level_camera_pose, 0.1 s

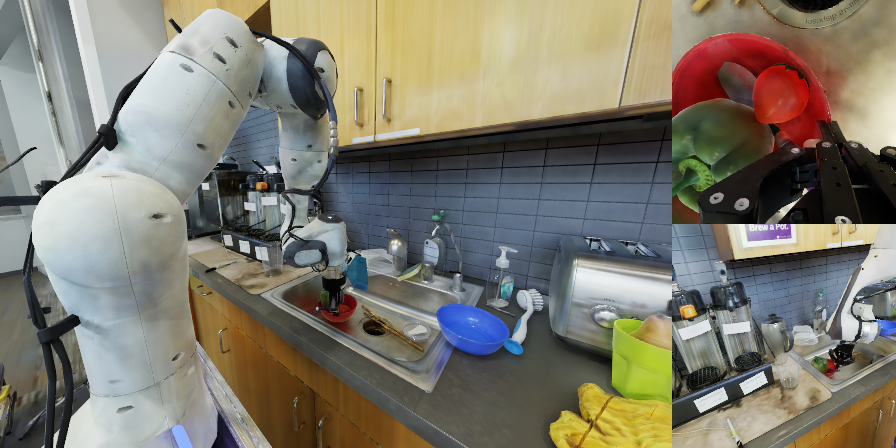R -10 435 697, 2 97 26, -9 26 -96, 3. Camera 367, 0 19 98, 100 2 0
R498609424502597526491526404003

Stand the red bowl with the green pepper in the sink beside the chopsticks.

R497608424502597525492525404024
